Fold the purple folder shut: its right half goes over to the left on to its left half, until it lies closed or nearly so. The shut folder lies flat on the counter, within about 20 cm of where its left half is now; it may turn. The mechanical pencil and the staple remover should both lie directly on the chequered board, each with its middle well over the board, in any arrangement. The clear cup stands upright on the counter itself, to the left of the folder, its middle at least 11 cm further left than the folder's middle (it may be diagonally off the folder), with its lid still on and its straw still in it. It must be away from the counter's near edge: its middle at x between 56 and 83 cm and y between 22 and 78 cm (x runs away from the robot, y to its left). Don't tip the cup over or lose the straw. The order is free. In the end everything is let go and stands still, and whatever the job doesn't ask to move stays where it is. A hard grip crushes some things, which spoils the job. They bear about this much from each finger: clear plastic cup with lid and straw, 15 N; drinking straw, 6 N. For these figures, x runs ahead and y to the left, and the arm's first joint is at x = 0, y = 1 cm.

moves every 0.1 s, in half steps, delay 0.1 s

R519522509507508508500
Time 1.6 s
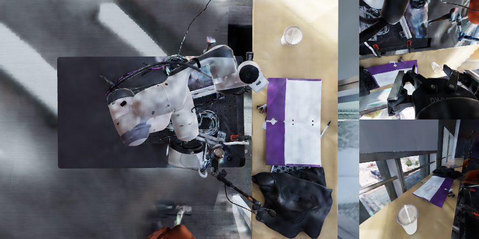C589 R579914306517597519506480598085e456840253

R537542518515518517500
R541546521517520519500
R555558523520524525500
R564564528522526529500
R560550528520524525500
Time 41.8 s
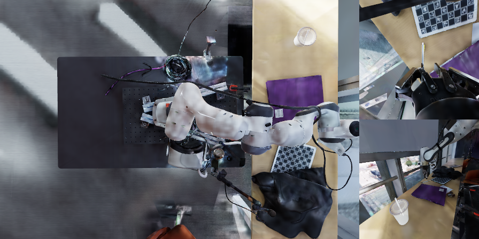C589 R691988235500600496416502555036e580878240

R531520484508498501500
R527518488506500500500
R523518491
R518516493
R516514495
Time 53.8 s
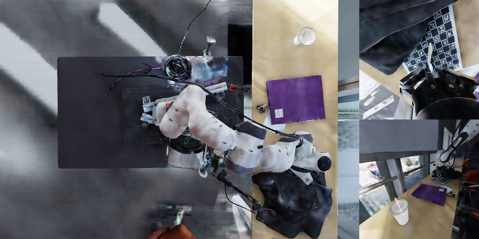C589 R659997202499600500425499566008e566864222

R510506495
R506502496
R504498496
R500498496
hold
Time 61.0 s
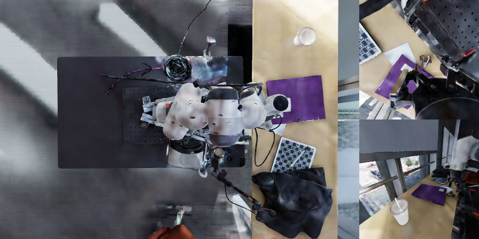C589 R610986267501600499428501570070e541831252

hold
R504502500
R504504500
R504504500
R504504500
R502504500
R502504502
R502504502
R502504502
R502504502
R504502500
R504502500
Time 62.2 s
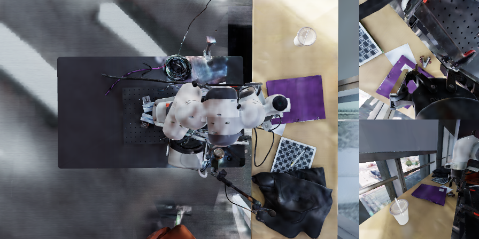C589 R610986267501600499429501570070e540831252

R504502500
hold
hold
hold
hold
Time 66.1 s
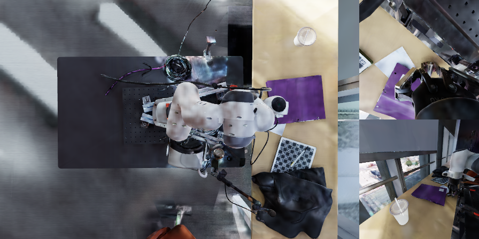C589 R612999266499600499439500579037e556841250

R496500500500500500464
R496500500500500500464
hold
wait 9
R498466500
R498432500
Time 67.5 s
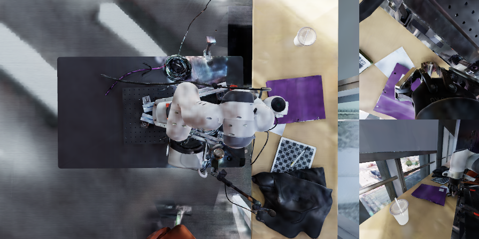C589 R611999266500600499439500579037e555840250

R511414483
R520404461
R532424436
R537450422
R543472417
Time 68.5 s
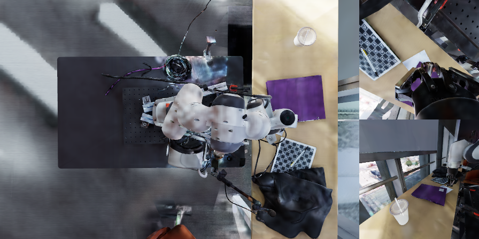C589 R620987248502600497439504579037e545834245

R556506439506498504490
R558506436506498504490
R563504428506498504490
R556504443506498504490
R558504440506498504490
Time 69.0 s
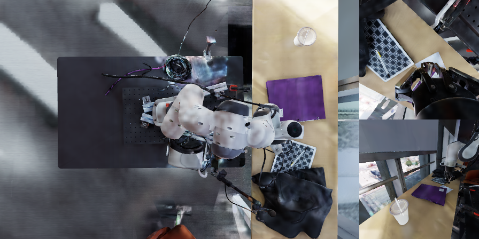C589 R627987235502600497439504579037e548837240

R560504438506498504490
R565502428506498504490
R556504441508498504490
R558506440508498504490
R560508438508498504490
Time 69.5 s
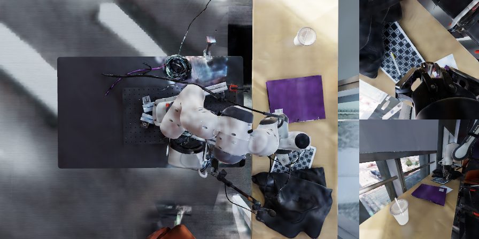C589 R634987222501600496439504579037e551841235

R562506434508498502490
R555506449508498502490
R547520461508498502490
R540530472508498502490
R535534480508498502490
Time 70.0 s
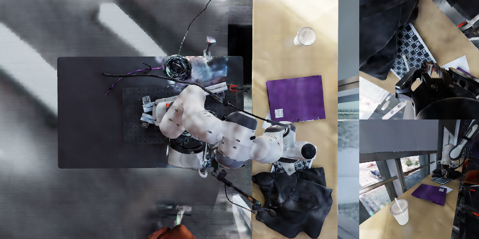C589 R641989211501600496439504579037e554846230

R529536486508498502490
R527532492506498502490
R524528496506498502490
R524524498
R524522498
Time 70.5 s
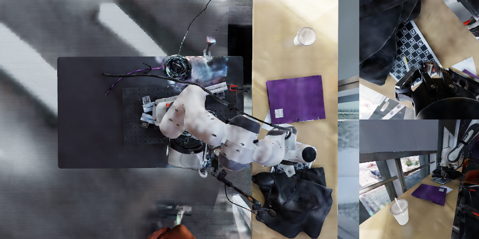C589 R642995209499600498440502580037e558850227

R524520498
R524520498
R524516498
R524510498
R524506496
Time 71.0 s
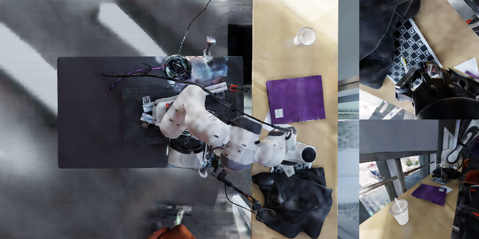C589 R642998210498600498440500580037e559852227

R524504496
R524502496
R524502496
R522502497
R516504499
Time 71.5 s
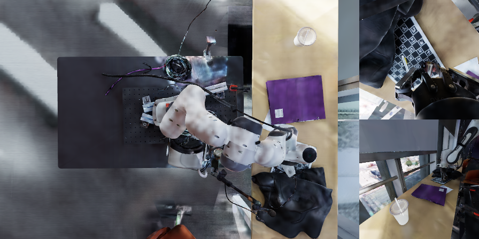C589 R643998209499600498439501580037e560853226

R508504502
hold
R498498504
R498496502
R496496502
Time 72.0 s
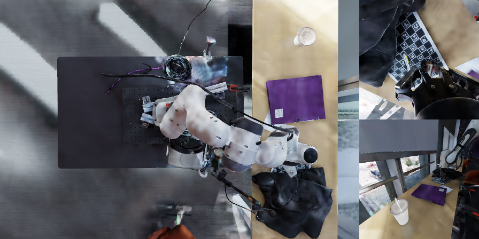C589 R645999209500600499439500579037e561855226

R496496502
R496496502
R496496500
R496496500
R494496500
R494496500
R494496500
R496496500
R496496500
R496496500
R496496500
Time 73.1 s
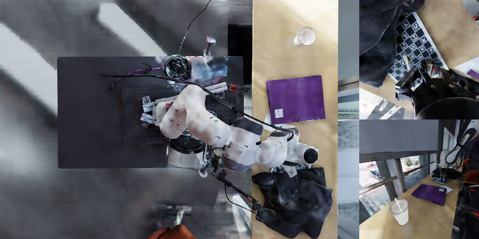C589 R645999209499600499439500579037e561855226

hold
hold
hold
hold
hold
hold
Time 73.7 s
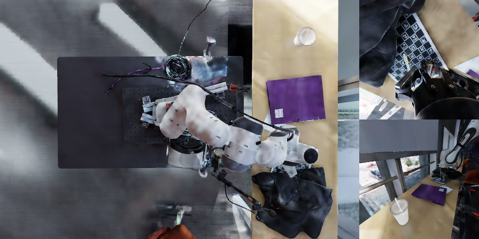C589 R645998209499600499439500579037e561854226

R500500500500500498527
R502500500500500498527
R502500500500500498527
R504500500500500498519
R504502500500500498510
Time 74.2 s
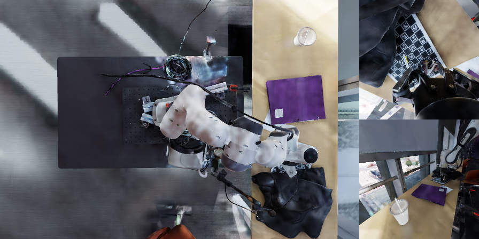C589 R644998209499600499439500579058e561854226

hold
hold
hold
hold
hold
hold
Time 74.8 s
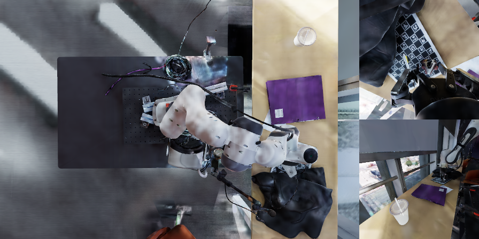C589 R645998209499600499439500579064e560854226

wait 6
R500470500
R500440500
R498408502500500500522
R492386507500500502522
R475370518500500506519
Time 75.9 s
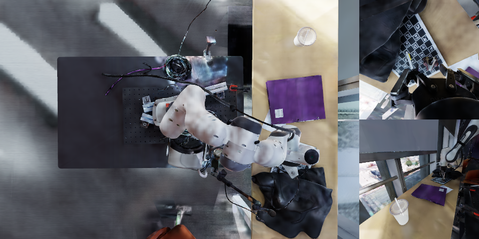C589 R647992208502600499439502579071e558851227

R462362528500498506509
R452358535500498506500
R443358539500498506500
R448396529500500506500
R457436519500500506500
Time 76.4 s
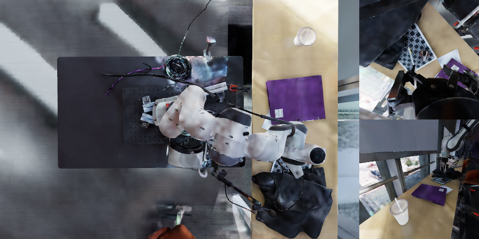C589 R645969212503600499439502579085e548839234

R465472512499500508500
R473492508501500508500
R482498507502500506500
R486496505
R490494503
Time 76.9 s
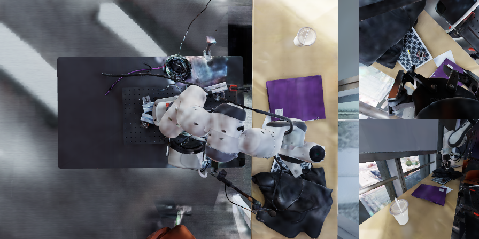C589 R641964214501600499439502579085e543835238

R494492504
R498492502
R500494500
R500496500
hold
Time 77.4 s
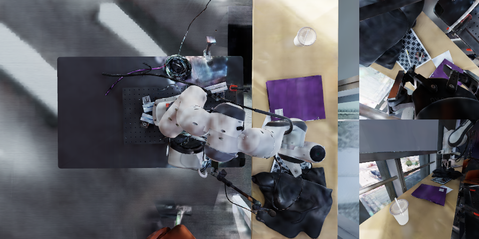C589 R640963215500600499439500579085e542835238

hold
hold
hold
hold
hold
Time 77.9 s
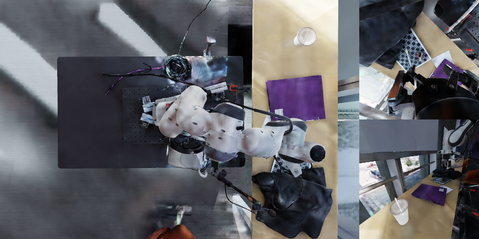C589 R640963214500600499439501579085e542835238

hold
hold
hold
hold
hold
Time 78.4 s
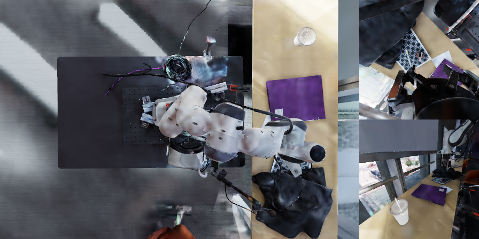C589 R640963215500600499439500579085e542835238

hold
hold
hold
hold
hold
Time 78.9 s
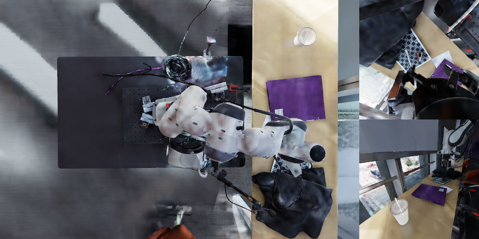C589 R640963215500600499439500579085e542835238

done
